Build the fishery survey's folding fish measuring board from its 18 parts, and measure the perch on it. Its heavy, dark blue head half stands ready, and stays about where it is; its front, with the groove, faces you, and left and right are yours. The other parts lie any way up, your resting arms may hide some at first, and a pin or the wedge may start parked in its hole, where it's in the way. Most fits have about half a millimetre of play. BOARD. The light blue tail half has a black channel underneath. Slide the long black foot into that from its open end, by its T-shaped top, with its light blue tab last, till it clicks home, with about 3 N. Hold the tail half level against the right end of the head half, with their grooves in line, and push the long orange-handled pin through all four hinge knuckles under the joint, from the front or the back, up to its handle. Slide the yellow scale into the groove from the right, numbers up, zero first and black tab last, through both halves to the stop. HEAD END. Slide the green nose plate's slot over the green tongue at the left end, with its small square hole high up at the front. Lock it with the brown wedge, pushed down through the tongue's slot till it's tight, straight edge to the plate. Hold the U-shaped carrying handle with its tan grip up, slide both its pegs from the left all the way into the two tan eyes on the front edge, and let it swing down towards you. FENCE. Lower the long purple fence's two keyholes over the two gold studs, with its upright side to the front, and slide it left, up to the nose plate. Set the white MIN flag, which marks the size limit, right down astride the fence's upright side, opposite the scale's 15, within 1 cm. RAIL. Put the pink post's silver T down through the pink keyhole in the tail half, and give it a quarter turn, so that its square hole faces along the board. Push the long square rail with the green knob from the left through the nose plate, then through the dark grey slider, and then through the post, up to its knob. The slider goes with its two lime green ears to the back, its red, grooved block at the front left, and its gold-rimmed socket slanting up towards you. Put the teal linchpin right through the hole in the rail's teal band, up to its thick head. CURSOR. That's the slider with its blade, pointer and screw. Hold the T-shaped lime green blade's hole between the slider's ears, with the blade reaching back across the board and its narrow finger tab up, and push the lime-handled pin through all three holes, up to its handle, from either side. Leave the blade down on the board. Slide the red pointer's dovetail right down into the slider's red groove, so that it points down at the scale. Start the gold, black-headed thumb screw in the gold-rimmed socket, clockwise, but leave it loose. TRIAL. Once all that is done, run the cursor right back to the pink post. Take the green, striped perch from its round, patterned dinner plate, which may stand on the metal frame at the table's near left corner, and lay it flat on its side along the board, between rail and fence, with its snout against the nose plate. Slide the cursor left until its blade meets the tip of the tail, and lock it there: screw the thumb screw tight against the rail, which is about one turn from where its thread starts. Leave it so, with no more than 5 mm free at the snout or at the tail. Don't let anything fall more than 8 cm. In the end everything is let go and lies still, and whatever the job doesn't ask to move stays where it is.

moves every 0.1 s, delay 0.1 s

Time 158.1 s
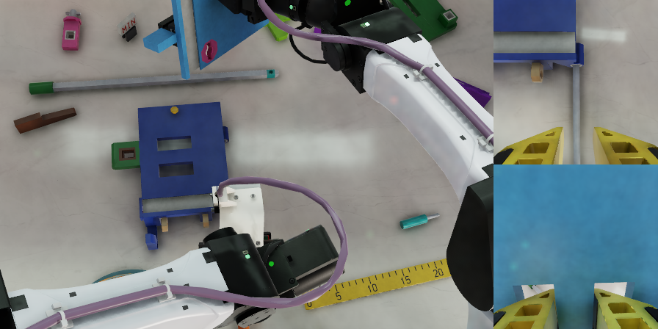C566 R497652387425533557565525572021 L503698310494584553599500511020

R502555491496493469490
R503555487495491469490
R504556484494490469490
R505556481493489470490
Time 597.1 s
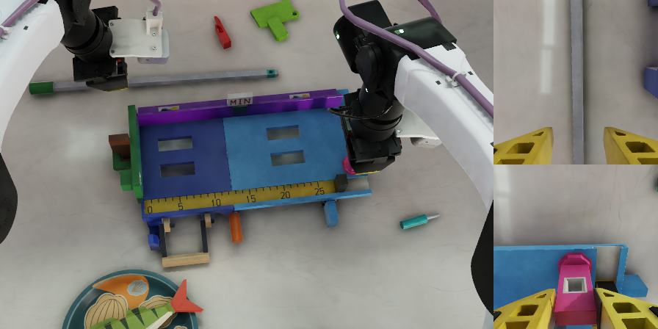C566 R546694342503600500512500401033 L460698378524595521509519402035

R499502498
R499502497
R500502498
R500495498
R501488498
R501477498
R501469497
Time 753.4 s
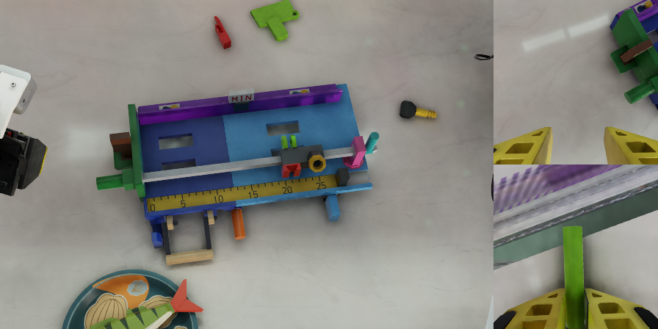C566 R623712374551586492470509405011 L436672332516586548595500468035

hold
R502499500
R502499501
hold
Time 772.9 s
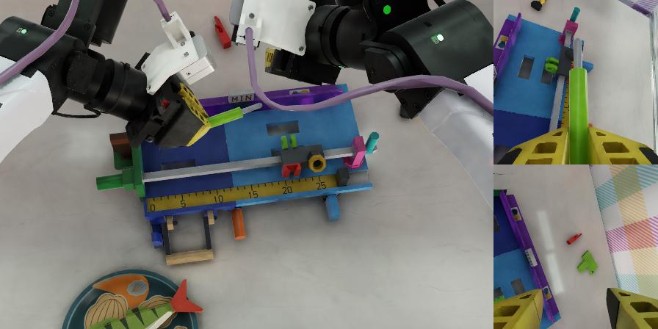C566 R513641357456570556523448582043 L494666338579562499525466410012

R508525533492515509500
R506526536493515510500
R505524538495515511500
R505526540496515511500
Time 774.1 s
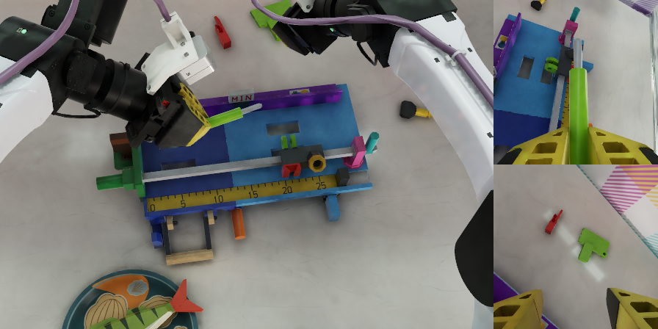C566 R522668385464574558565475572043 L494666338579562498525466410012

R505539533498516511500 L499527508498504504490
R506542532497517511500 L500532510498506504490
R505538528498516511500 L500529511499506504490
R505541525498516510500 L499527512500506504490
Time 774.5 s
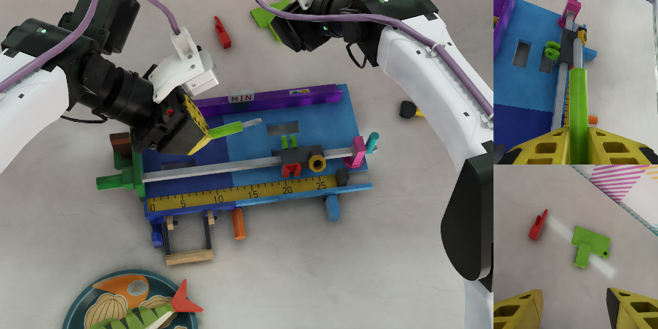C566 R524679393466573559576485563043 L494676339576564492522462410012

R504542521498515509500 L499524511500506504490
R505540517498514508500 L498521511500506503490
R506541513497513507500 L498520510500505503490
R507538510497512505500 L497517509500504503490
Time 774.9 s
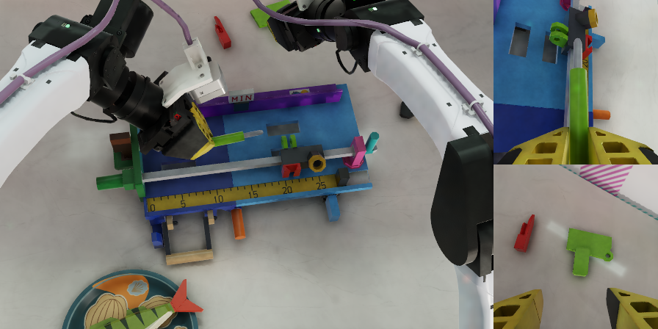C566 R524687398466571561583493555043 L494684340573566485517460410012

R507535509498511504500 L497514508500503503490
R506533508498510503500 L496511508500503502490
R506529506498509502500 L496508507
R506528505498508501500 L496508507
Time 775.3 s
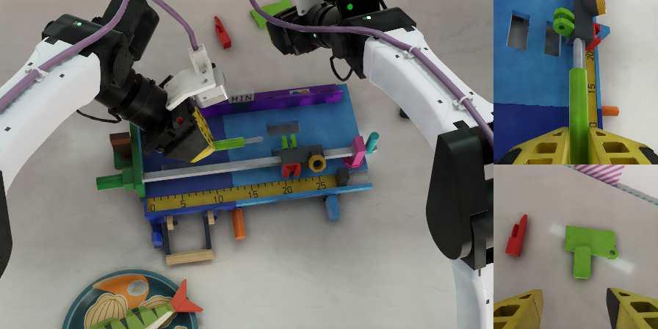C566 R523692399466571562587499550043 L494689341572567481514459410012

R506528503498507501500 L496507507500501502490
R506530503498507501500 L497508507500501502490
R506532502498508500500 L497509507499502502490
R506532502497508500500 L497509506499501503490
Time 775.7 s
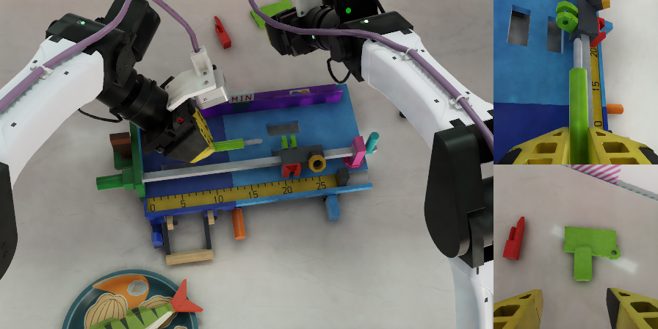C566 R523694400466570562588501547043 L494691342571567480513459410012

R506528502498507500500 L496507506
R505524502498506499500 L496504505
R505522501499505499500 L496502505
R505522501499504498500 L496502506
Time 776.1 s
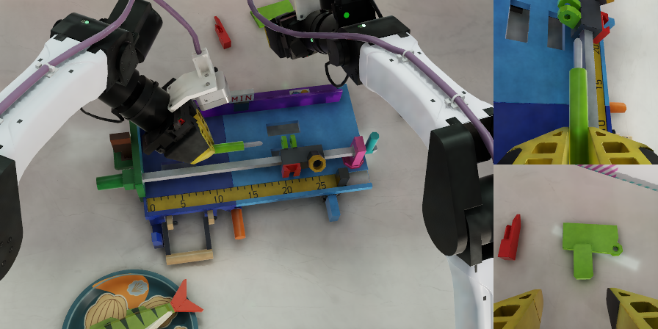C566 R523696400466570562589503545043 L494692342571567478512458410012

R505522501499504498500 L496502506
R505522501499504498500 L496502506
R505520500498504498500 L496503504
R503513500499503498500 L497503502
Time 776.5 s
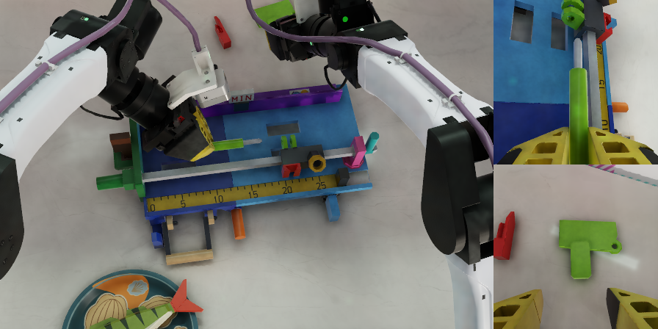C566 R524700400468571563590503543043 L494692343570568479513459410012

R501504501 L499502501
R500497502
R500496501
R499497500
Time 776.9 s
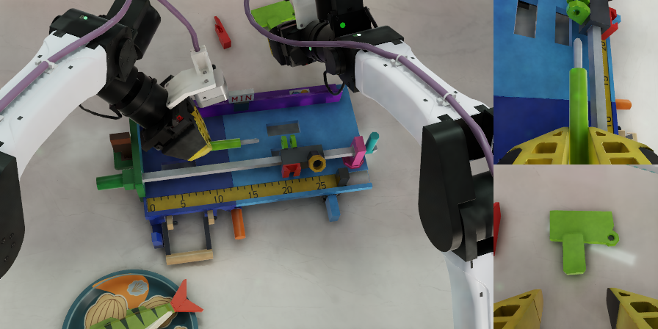C566 R525702400470572563591502541043 L493693343569569479514458410012

R499498499
R500498500
R500498500
R500498499
R499498499
R499498499
R500498500
hold
R500498500
R499498499
R498502502500499501500
R496506506499498501500
R495509509
R493512512
R493516510
R493517510498497500500
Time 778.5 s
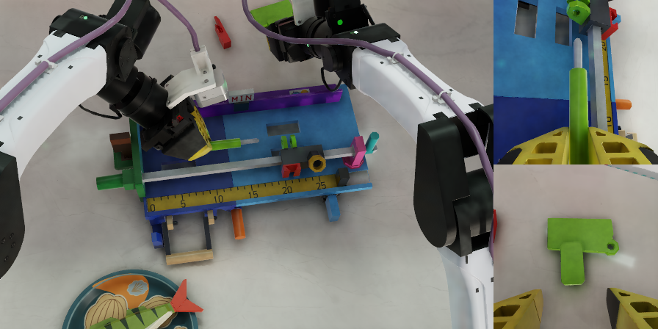C566 R525704403470571564591501541043 L493693343569569479514458410012

R492516509498497500500
R491515508498497500500
R492513504498497500500
R494513503498497500500
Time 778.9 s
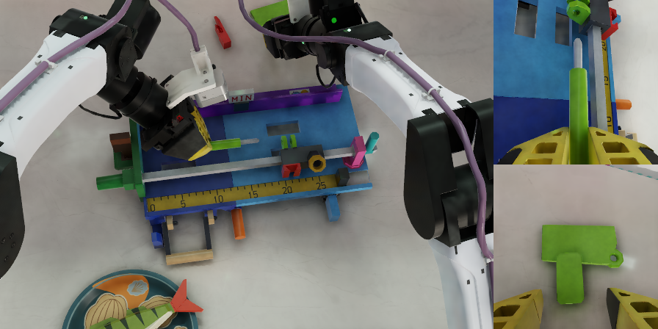C566 R523707407470570564591501541043 L493693343569569479514458410012

R494514503498497500500
R493513504498497500500
R493512503498497500500
R493512503498497500500
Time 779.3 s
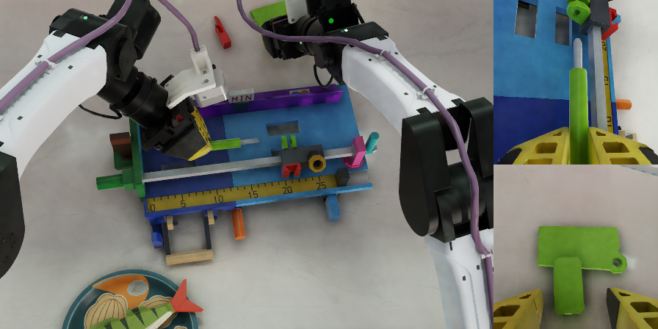C566 R523709408470570564591501541043 L493693343569569479514458410012

R493512502498497500500
R493513502497498500500
R494512500497498500500
R494510499497497500500
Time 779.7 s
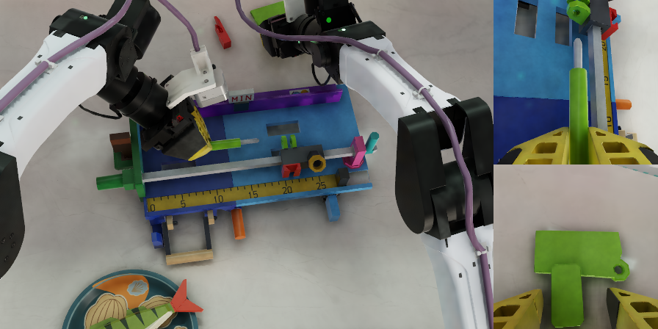C566 R522710410470570565591501541043 L493693343569569479514458410012

R495509497497497500500
R495508498497498500500
R494508497497497500500
R495508497497497500500
R495508497498498500500
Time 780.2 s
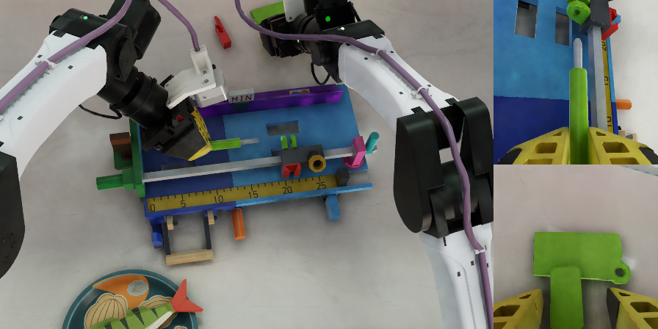C566 R522711410470570564591502541043 L493693343569569479514458410012

R495507497
R496503498
R496501498
R497501498
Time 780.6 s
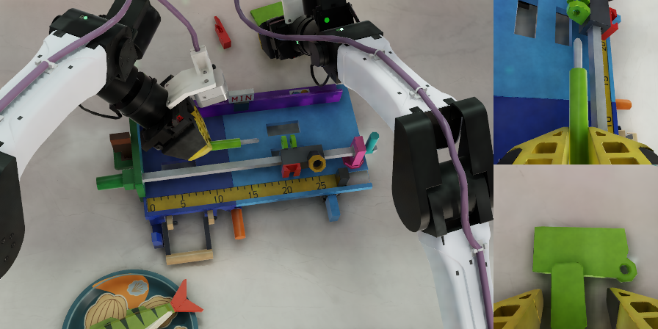C566 R522712410470571563591502541043 L493693343569569479514458410012

R497502498
R498502499
hold
hold
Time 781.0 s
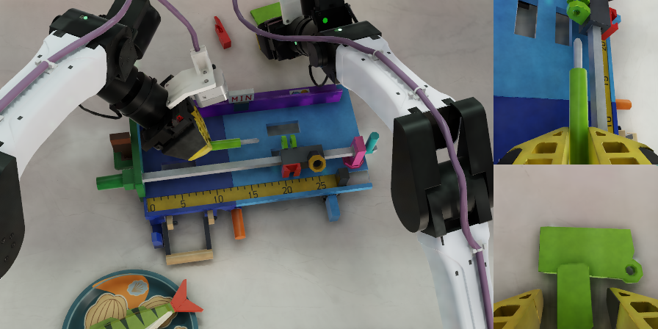C566 R521712409469571563591502542043 L493693343569569479514458410012

R500500500499500500460
R500500500499500500460
R501500500499500500479
R501500499500500500479
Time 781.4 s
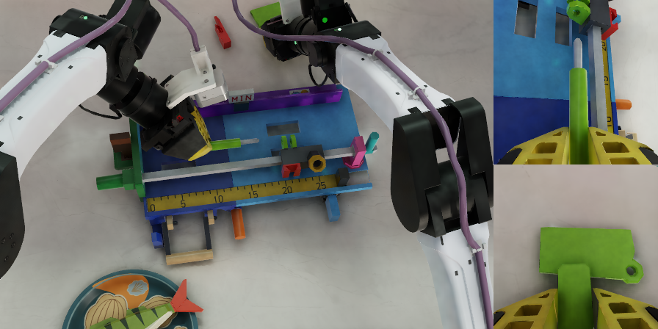C566 R521712409469571563591502542021 L493693343569569479514458410012

R501500499500500500479
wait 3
R501490499
R501480499
R501466499
R501451498
R501452500
R500455502503500501490
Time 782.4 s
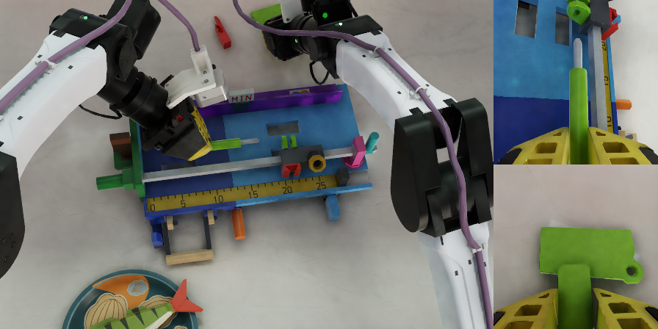C566 R521711408470574560590503543021 L493693343569569479514458410012

R500459503504500501490
R500460504505500502490
R499459506507500502490
R499458508507500502490
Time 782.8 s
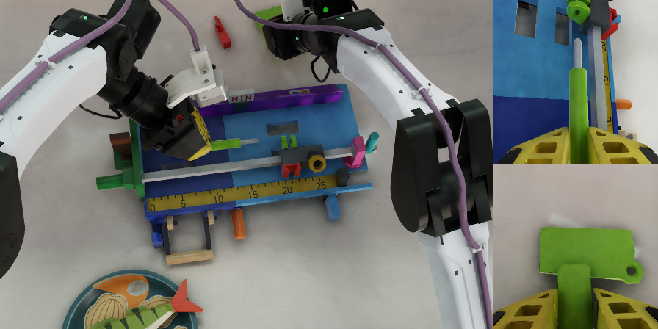C566 R522710407470576557590503543021 L493693343569569479514458410012

R499459508507501502490
R499464507507501502490
R500478504505501501490
R501495502
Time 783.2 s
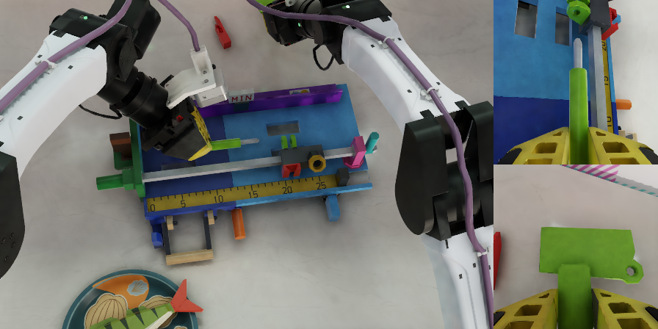C566 R521699409468572562590503543021 L493693343569569479514458410012

R501509500
R501514500
R501514500
R501514500
R501513500
R501513500
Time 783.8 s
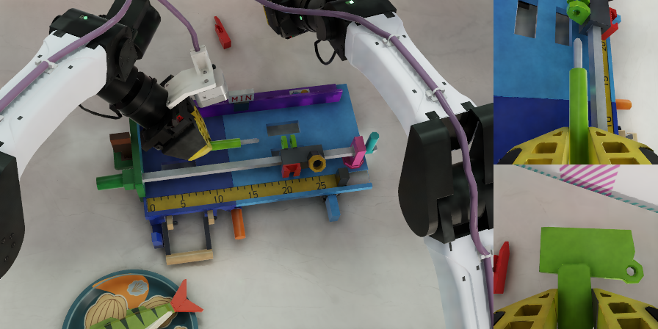C566 R521696409468571563590502543021 L493693343569569479514458410012

R501513500
R500512500
R500511499
R501511499
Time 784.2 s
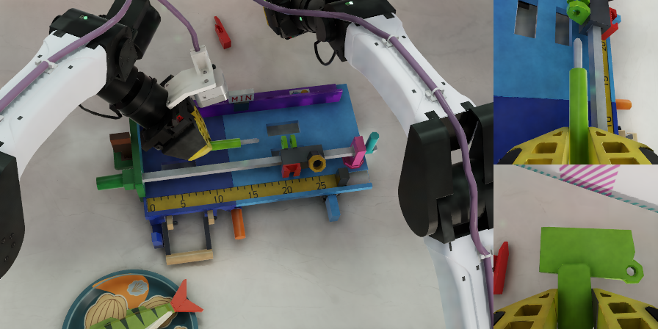C566 R521697409468570563590502543021 L493693343569569479514458410012

R500509499
R500505500
hold
R500498500
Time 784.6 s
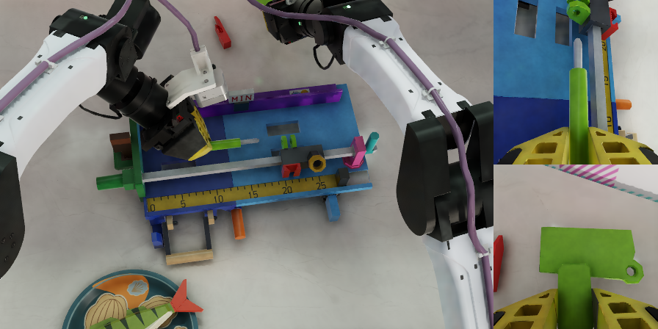C566 R521700409468572562590503543021 L493693343569569479514458410012

R500496501
R500496501
R502486501499501503490
R503477501497503505490
R502468497492506511490
R502465493488508515490
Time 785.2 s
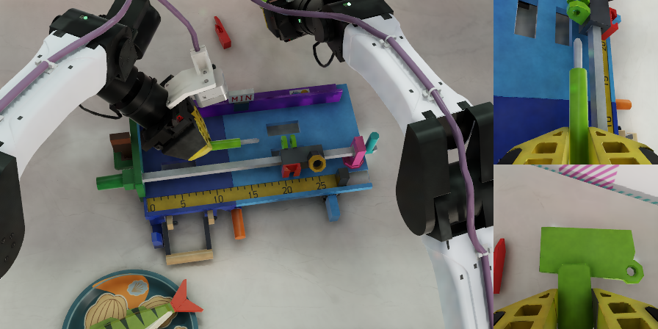C566 R521697410468571563591504541021 L493693343569569479514458410012

R503474485483509518490
R502484478479509520490
R504492475476509521490
R505490475476510521490
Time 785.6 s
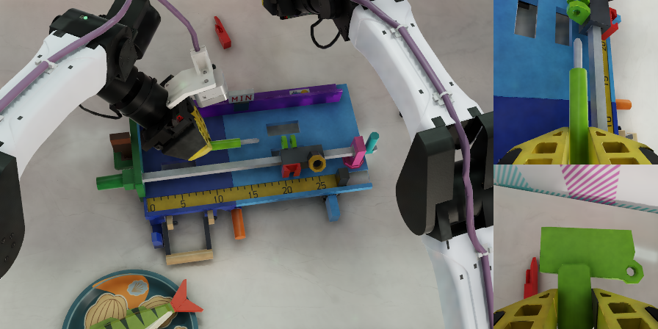C566 R518687408463571559592521533021 L493693343569569479514458410012

R506486477477511521490
R505485477477511521490
R504486475477511521490
R504487474476511520490
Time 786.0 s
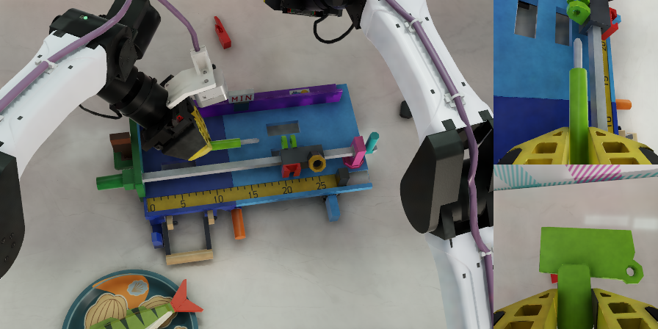C566 R519683403456574551589541517021 L493693343569569479514458410012

R505487473476511520490
R505480473476511520490
R505478473477511520490
R505474473477511519490
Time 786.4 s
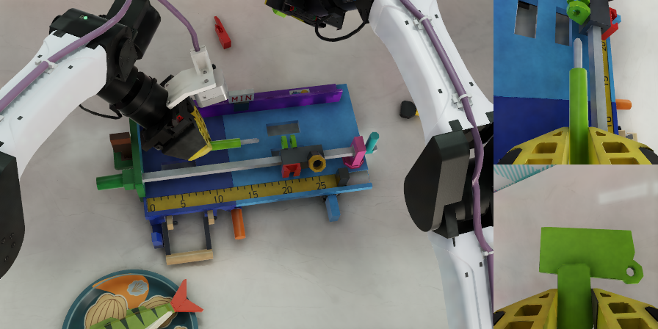C566 R519683398450576541583556497021 L493693343569569479514458410012

R504475472476511519490
R504471471477511519490
R504474471476512518490
R505476469474512518490
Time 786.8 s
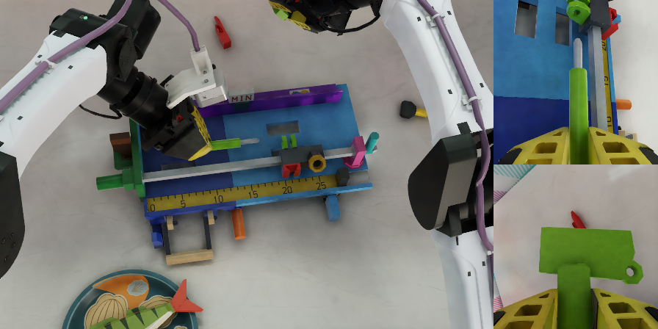C566 R518680393443575533572565477021 L493693343569569479514458410012

R505472468474512517490
R505468468475511517490
R505464468476511517490
R505464468476511517490
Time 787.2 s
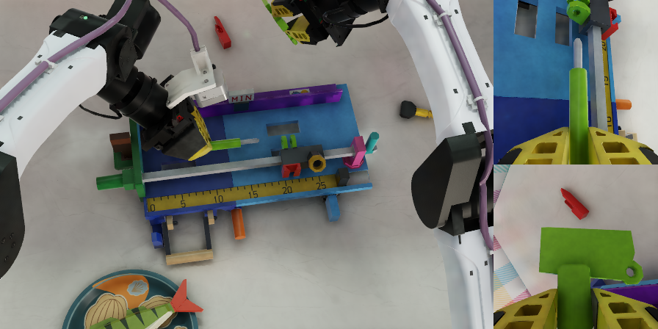C566 R518679387438575523560565453021 L493693343569569479514458410012

R506464467475512516490
R506462465475512516490
R506461464474511516490
R506461463474511515490
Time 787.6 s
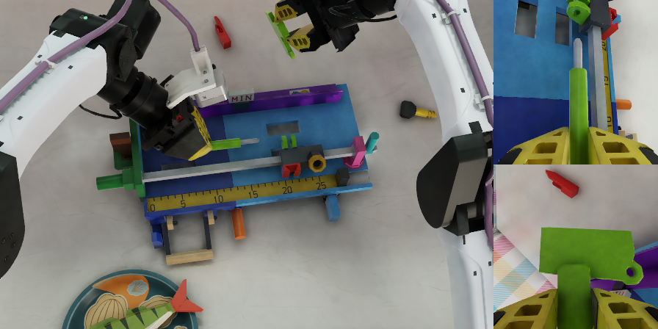C566 R519677382432572515547558434021 L493693343569569479514458410012

R506463464473511515490
R506463463473511514490
R506465462472511514490
R506466461471511513490
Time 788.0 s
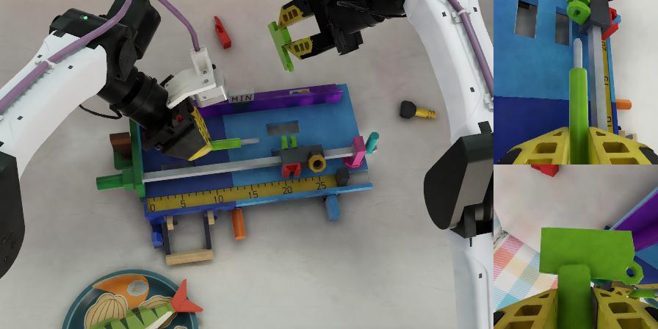C566 R519675377428569508535546418021 L493693343569569479514458410012

R506469460471511513490
R507472459471511512490
R508477456470510511490
R507479458473509509490
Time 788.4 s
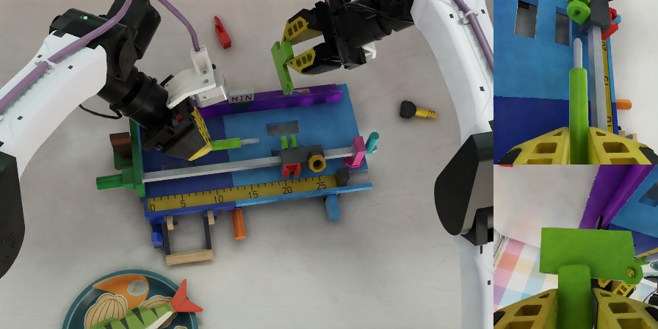C566 R520675369424565499524525406021 L493693343569569479514458410012

R506479464478507508490
R506481470483505507490
R505482476488503507490
R506483478490503507490
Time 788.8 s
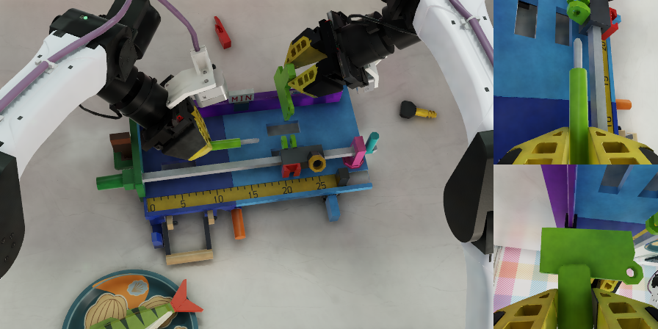C566 R520678362423563492518509402021 L493693343569569479514458410012

R506482480492503507490
R505477484495503507490
R504475489497503507490
R504475491498502507490
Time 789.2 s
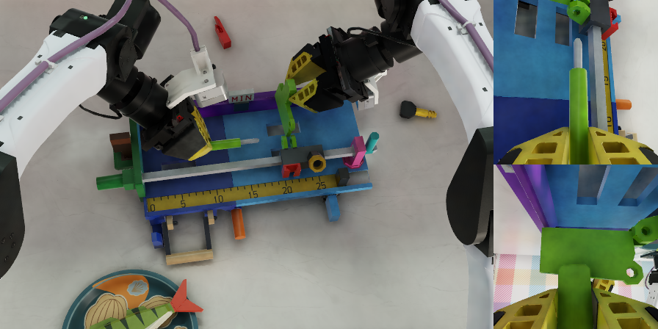C566 R521682359423563488518503402021 L493693343569569479514458410012

R504478491498502507490
R504481490497502507490
R504480490497502507490
R504479490497502506490
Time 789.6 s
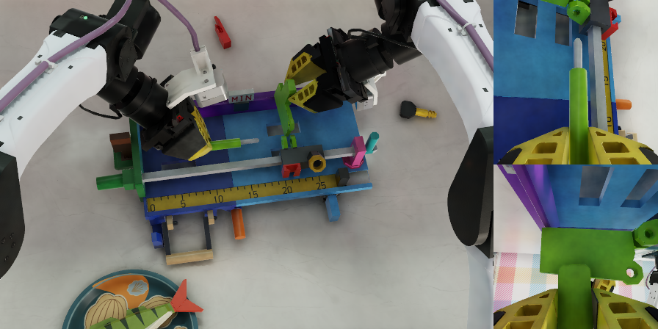C566 R521682359422562489517504402021 L493693343569569479514458410012

R504479490497502505490
R504479490497502505490
R504479490497502504490
R504479490497502504490
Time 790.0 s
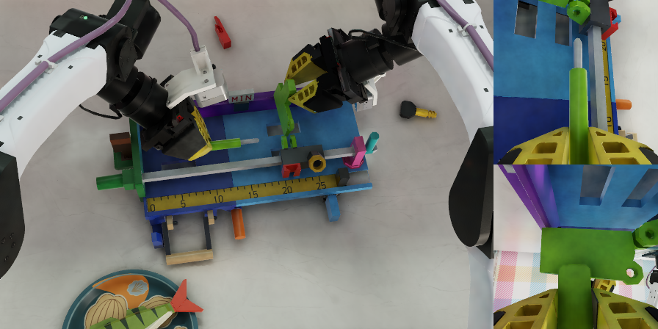C566 R521682359422561489517504402021 L493693343569569479514458410012

R504480491497502504490
R503482492497501504490
R501489492496501503490
R500497493496500501490
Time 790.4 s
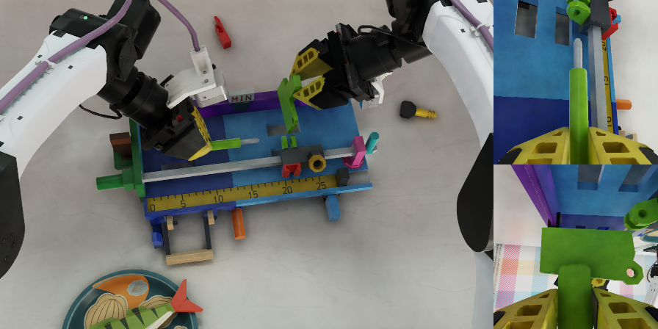C566 R522677358420559490515505401021 L493693343569569479514458410012

R499501496497500500490
R499501498
hold
hold
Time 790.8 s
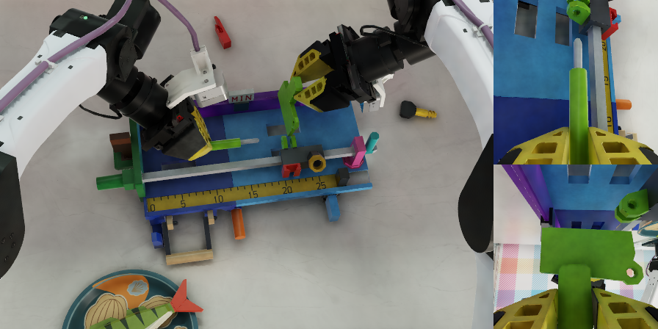C566 R522677357419558489515502401021 L493693343569569479514459410012

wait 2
R500503501
R500504501
R500506501
R500507501
R500509501
R500509502
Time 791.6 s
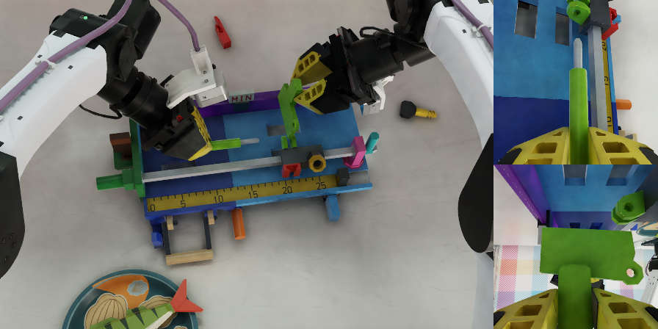C566 R522678356419558488515501401021 L493693343569569479514458410012

R501508503
R501507505504499501490
R501506507504499501490
R501507507504500501490
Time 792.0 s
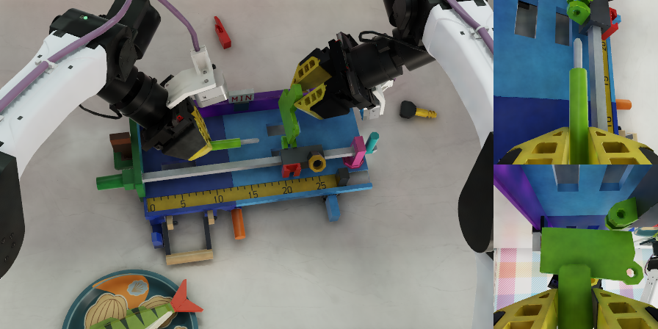C566 R522679355420558487515498401021 L493693343569569479514458410012

R501507507504500501490
R501507507504500501490
R501505507505499501490
R501504507505499501490
R501504507504500501490
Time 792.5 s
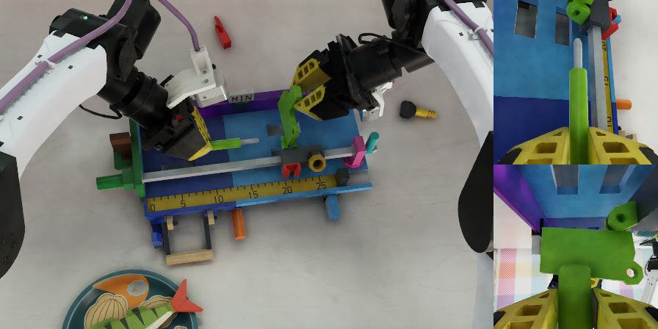C566 R522680355420558487515498401021 L493693343569569479514458410012

R502504507504500501490
R502504506504500500490
R502503505503500500490
R501503503
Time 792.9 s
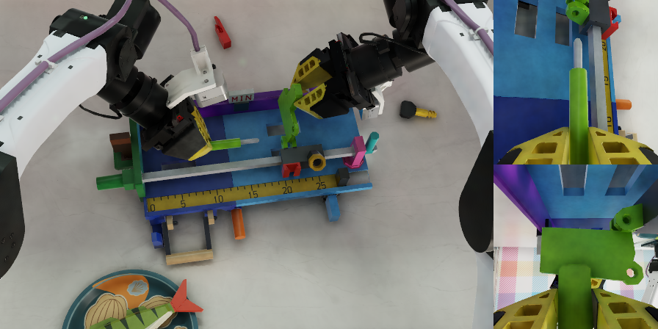C566 R523680356419558488515501401021 L493693343569569479514458410012

R500502501
hold
hold
hold
